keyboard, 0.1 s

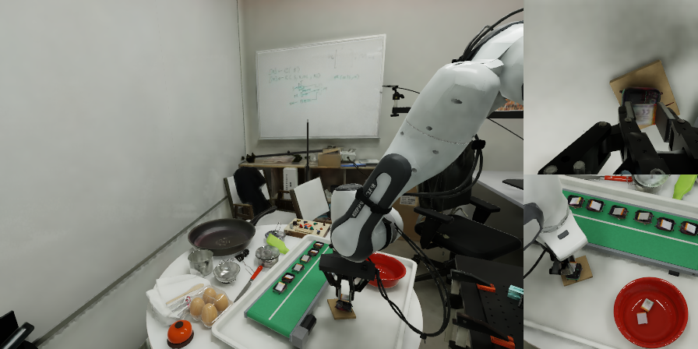R 226 542 661, 3 100 5, -91 1 40, 27. Camera 604, -1 24 97, 100 4 0

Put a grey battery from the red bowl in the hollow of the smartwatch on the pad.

> x26
